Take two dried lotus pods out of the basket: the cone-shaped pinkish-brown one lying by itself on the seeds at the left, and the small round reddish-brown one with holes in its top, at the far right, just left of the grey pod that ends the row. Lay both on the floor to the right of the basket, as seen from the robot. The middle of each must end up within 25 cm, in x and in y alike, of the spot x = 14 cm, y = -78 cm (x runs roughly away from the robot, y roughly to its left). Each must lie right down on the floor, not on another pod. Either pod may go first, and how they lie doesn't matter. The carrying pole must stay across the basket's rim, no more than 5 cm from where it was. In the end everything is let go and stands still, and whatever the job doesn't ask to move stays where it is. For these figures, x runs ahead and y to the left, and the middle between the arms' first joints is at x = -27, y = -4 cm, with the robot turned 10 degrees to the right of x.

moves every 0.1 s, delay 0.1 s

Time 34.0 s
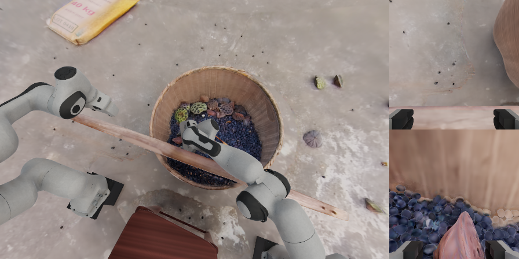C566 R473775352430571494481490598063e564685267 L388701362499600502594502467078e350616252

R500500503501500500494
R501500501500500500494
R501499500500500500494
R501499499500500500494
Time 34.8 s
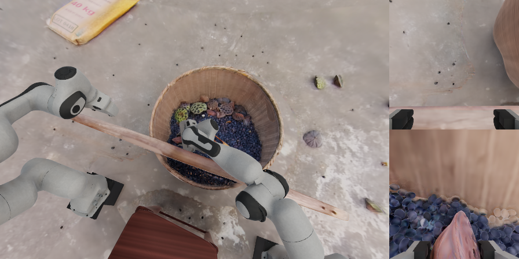C566 R473776354429571495482489598043e564686267 L388701362499600502594502467078e350616252

R504489499500500500495
R508479499500499500495
R511470498499499500507
R516461497
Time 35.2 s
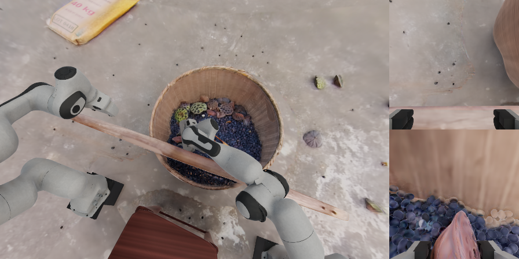C566 R473773355429570496483488598043e564684267 L388701362499600502594502467078e350616252

R520456495
R520459492
R519465489497499499500
R515475487497498499500
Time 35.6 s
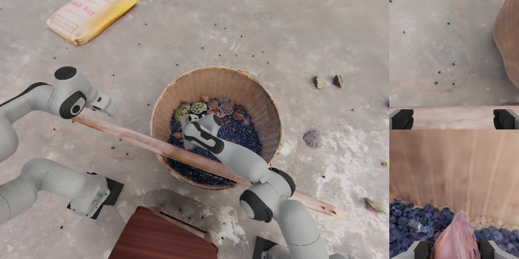C566 R476762357429570498484486598043e566677267 L388701362499600502594502467078e350616252

R513483486496498499500
R510490486496498499500
R509494487496498500500
R508495488497498500500
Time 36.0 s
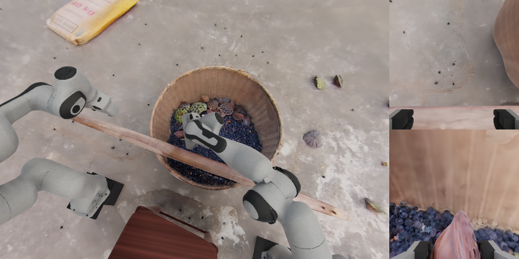C566 R478759356430571498483487598043e567672267 L388701362499600502594502467078e350616252

R507495489497498500500
R507494490497498500500
R506494490497498500500
R506494491497498500500
